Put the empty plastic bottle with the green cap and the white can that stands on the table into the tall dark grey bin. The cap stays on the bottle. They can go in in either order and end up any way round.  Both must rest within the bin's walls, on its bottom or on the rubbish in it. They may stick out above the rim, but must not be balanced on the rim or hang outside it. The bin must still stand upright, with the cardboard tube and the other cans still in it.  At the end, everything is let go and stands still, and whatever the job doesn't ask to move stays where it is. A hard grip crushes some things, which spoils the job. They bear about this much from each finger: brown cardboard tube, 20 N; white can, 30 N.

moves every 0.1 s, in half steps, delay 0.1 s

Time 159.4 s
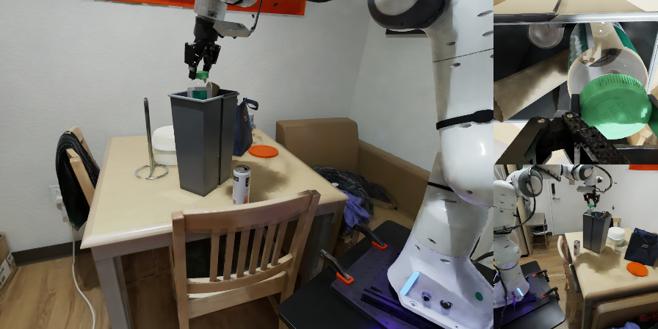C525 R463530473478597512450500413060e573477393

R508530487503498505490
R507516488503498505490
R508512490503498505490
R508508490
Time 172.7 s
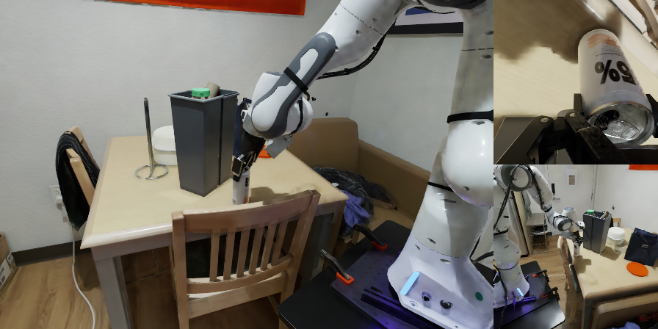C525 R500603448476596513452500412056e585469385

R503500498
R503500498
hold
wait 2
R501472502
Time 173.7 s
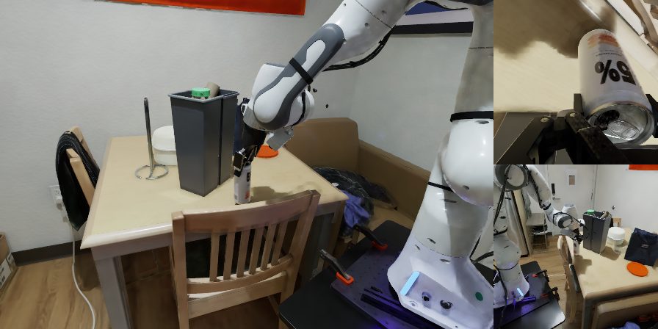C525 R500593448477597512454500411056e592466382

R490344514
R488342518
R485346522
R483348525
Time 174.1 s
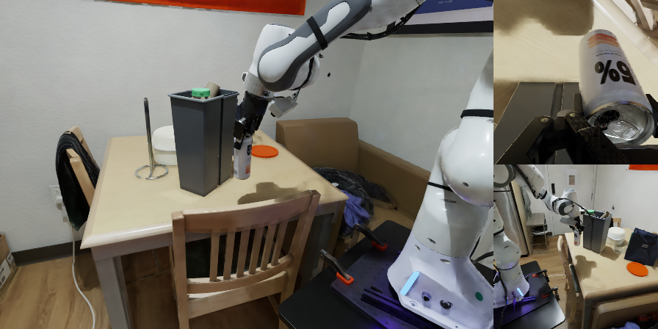C525 R499569449476596512454499411056e603463376

R481352529
R478354531
R476354533
R473354532
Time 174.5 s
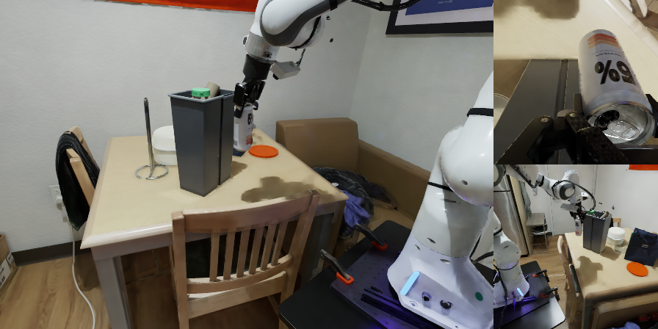C525 R499545452476596512454499411056e608463372

R472354533
R467356534
R467356536
R457362547
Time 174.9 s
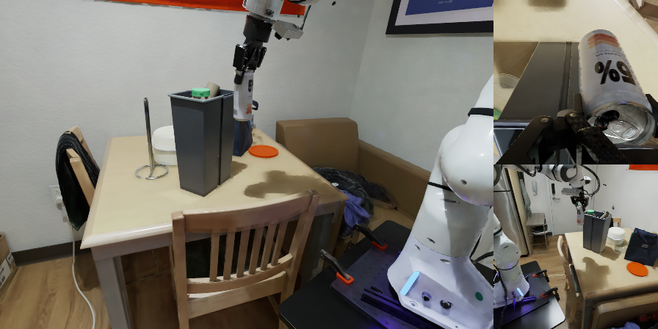C525 R498521454476596512453499412056e608463373

R446366560
R424394588
R406416612
R396466621
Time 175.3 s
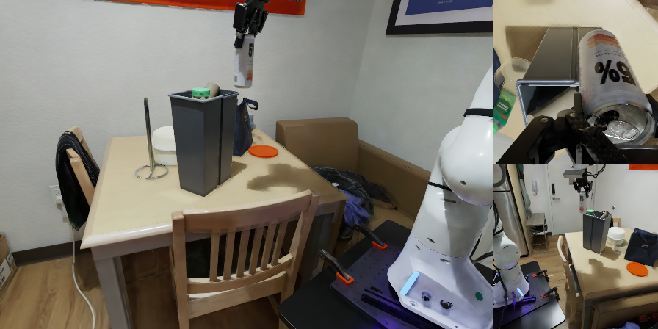C525 R496500462476596514451500413056e601464378

R392504619
R394528608
R411530583
R421532566
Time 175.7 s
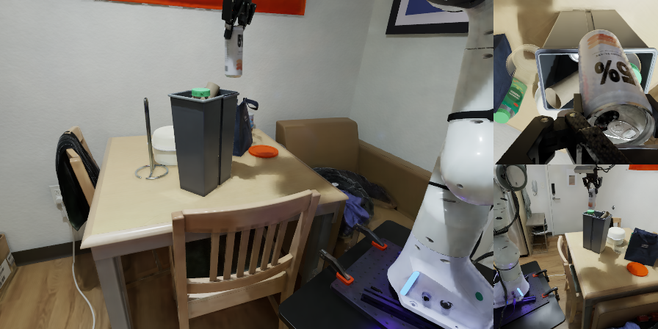C525 R487499477478597514450501413056e587469388

R431532552
R439532542499494503500
R445532536499494503500
R449532531499494503500
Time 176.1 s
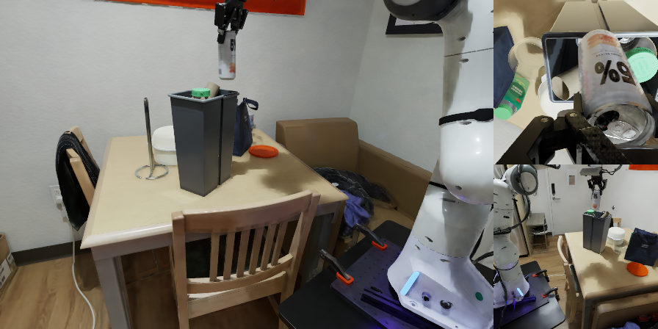C525 R483502483478597514450501413056e580474394

R453530526498494504500
R456530524498494504500
R457530521498494504500
R458530520498494504500
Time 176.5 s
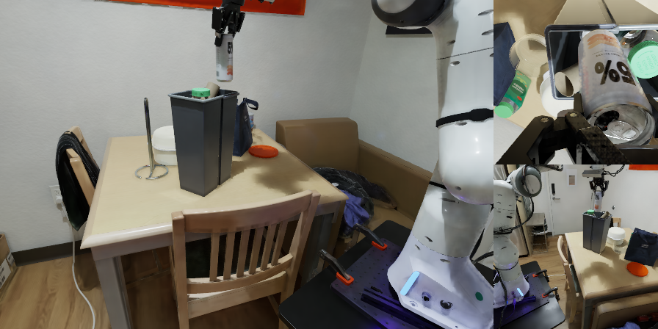C525 R481504486478597514450502413056e578476397

R458530520498494504500
R461528516498494504500
R463524513498494504500
R463522510498494504500
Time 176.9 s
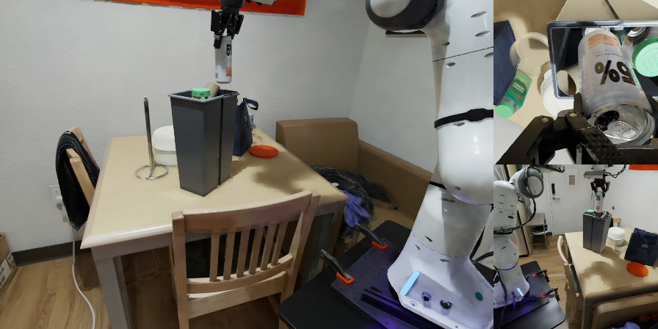C525 R480506487478597514450502414056e576477398

R466520506498494504500
R466518506498494504500
R467520505498494504500
R471518507
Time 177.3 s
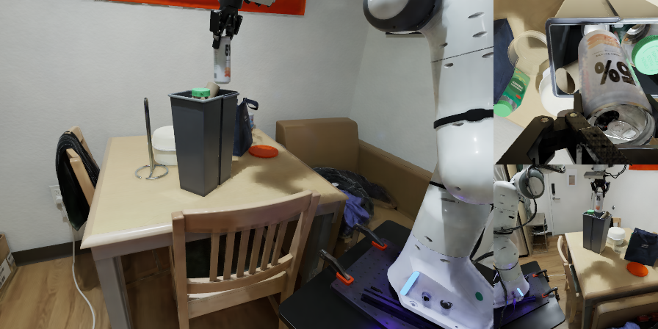C525 R478506487477596513451500413056e575478399

R480514506
R487506506
R494498502
R498494501
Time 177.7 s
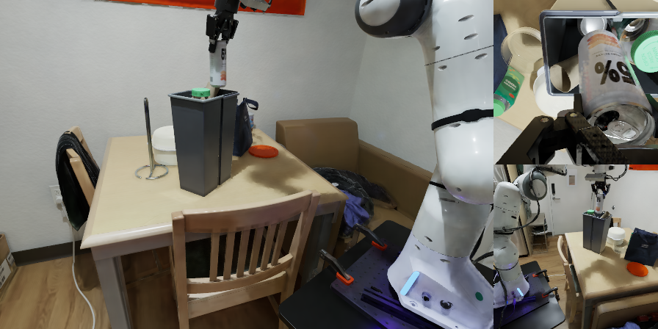C525 R475509488477597512452500412056e573480400

R502494499
hold
hold
hold
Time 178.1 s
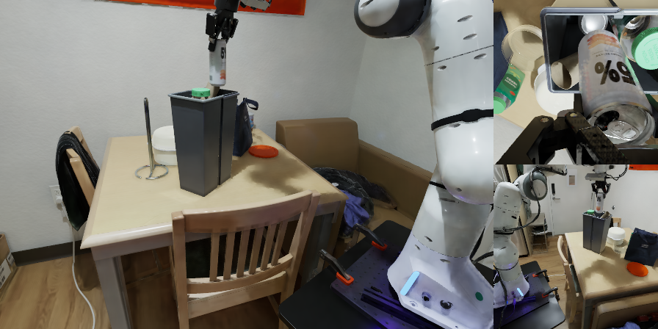C525 R475508489476596513452500412056e573480400

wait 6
R502500496
R502500496
hold
hold
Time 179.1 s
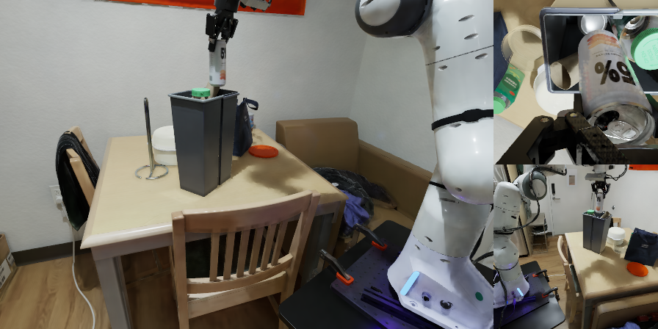C525 R475508488476596513452500412056e573480400

hold
hold
hold
hold
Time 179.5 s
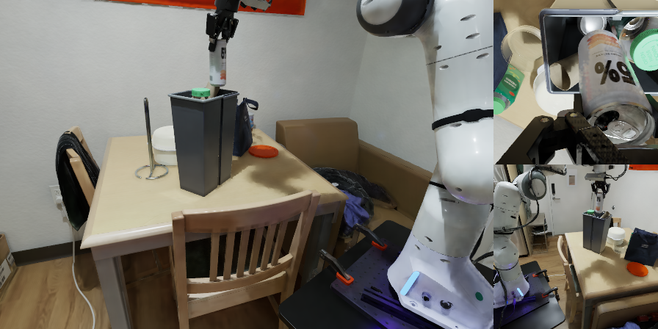C525 R476508488476596513452500412056e574480400

R499516503
R498530504
R498552504
R499564503
R502576499
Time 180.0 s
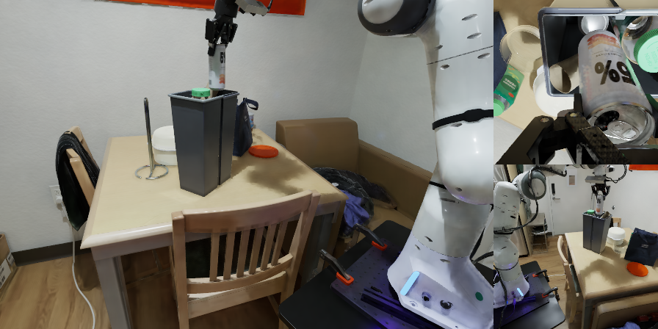C525 R474514489476596513452500412056e574479399

R505576497
R508560494
R510550493
R508538494
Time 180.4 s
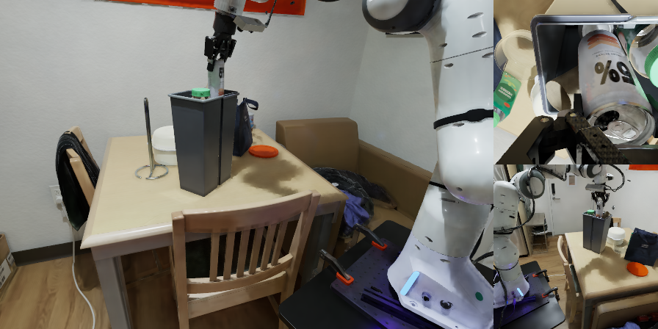C525 R474525490476596512451499413056e575478398

R506532494
R504528495
R502516496
R503512498
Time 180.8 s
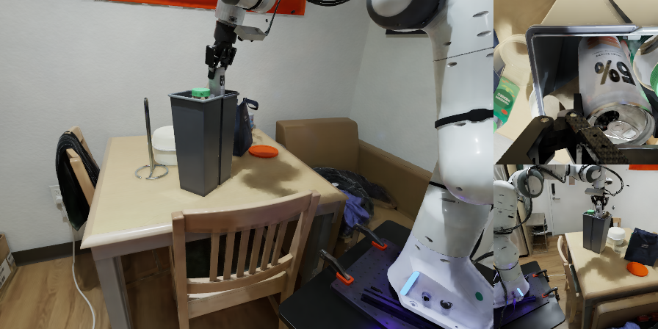C525 R475530489476596512451499413056e576477397

R502510499
R502512499
R500514500
R500516500
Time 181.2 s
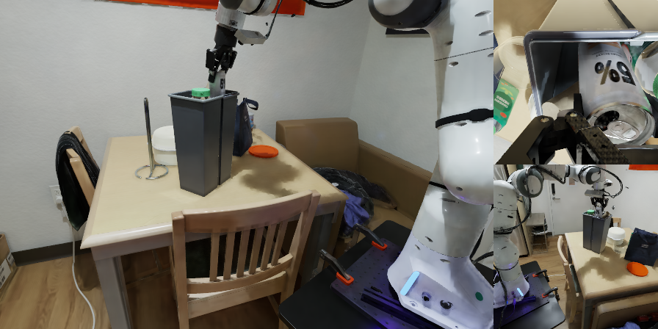C525 R475533489476596512451499413056e577476397

R500510500
hold
hold
R497494499
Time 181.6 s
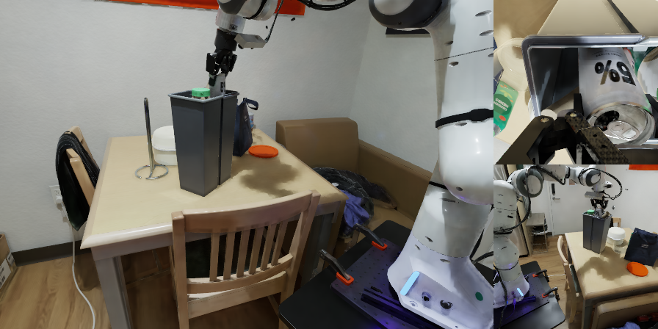C525 R475535489476596512451499413056e577476396

R497494499
hold
hold
hold
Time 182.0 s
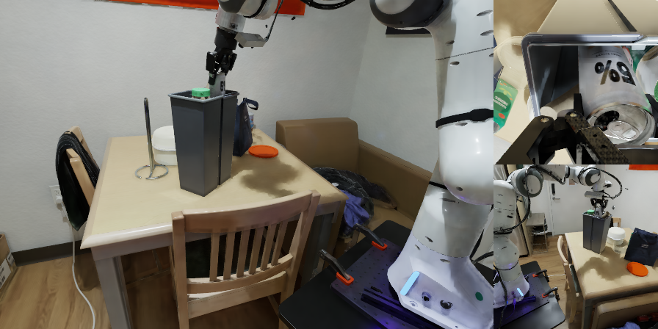C525 R475534489476596513452499412056e577476396

hold
hold
hold
hold
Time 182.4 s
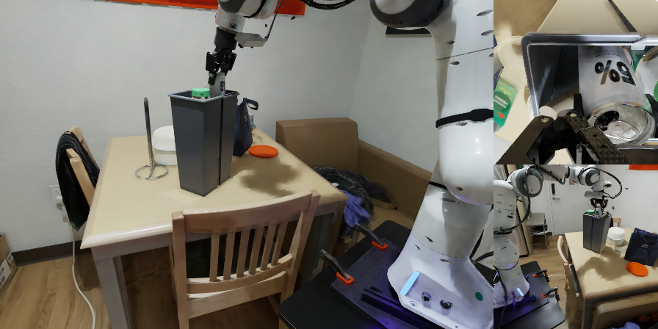C525 R475534489476596513452500412056e577476396

hold
R499500503498502501532
R499500503498502501532
R499500503498502501530
R499500503498502501521
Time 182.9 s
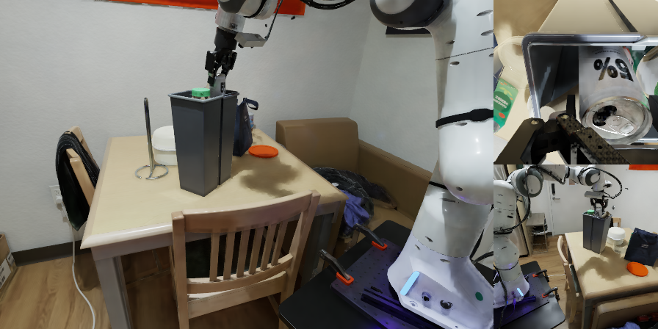C525 R475534489476596513452500412075e577476396

R498500501500500500512
hold
hold
hold
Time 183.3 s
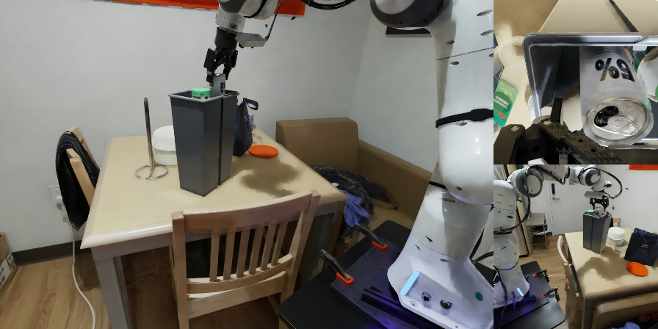C525 R475534489476596513452500412088e577476396

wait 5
R502478499
R503456498
R508428497
R514408493
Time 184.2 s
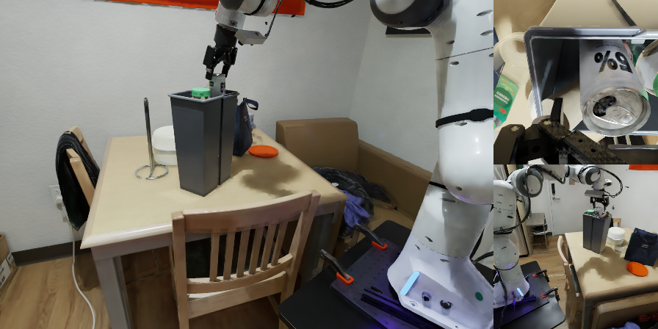C525 R475529489475596514453500412088e577476396

R518394491
R518388491
R513420491
R508458494
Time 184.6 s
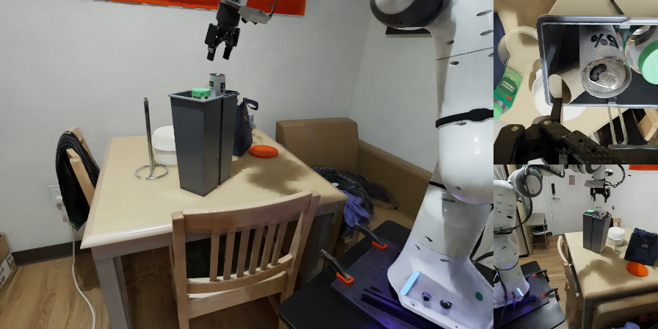C525 R477513488475596514453500412088e577476397

R502492499
R500508500
R500510500
R502508499
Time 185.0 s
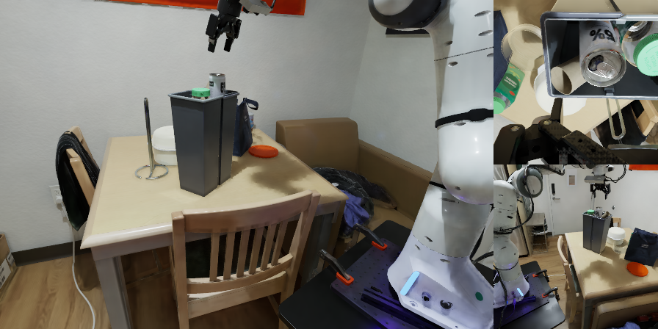C525 R477511488475596514453500412088e577477397

R503502498
hold
hold
hold
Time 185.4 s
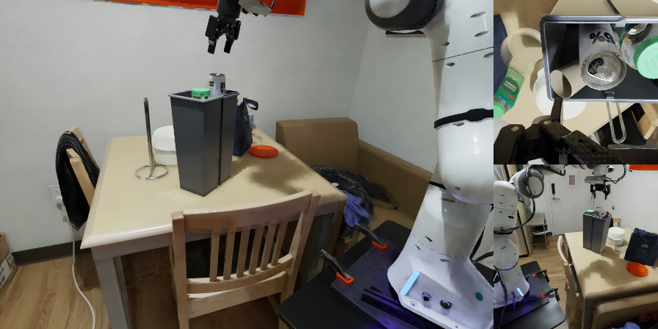C525 R477511488476596513452500412088e576477398

hold
hold
hold
hold
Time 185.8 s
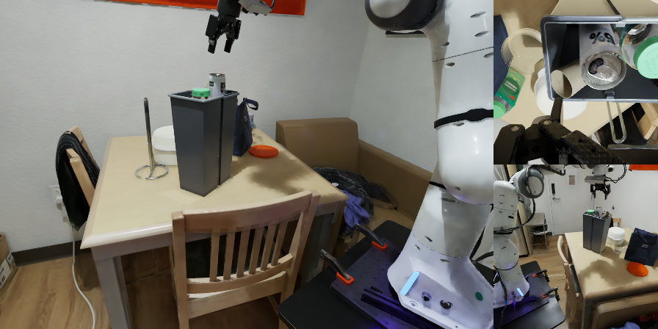C525 R477511488476596513452500412088e576477398

hold
hold
hold
hold
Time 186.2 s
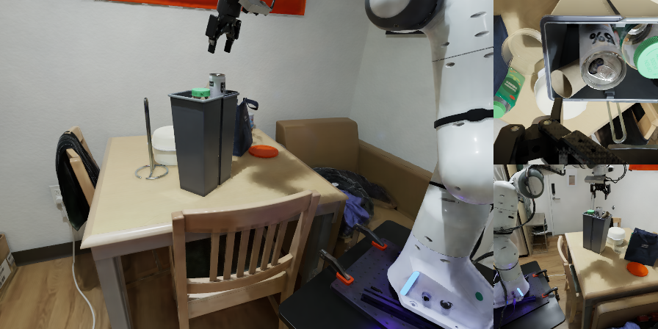C525 R477511488476596513452500412088e576477398

hold
hold
hold
hold
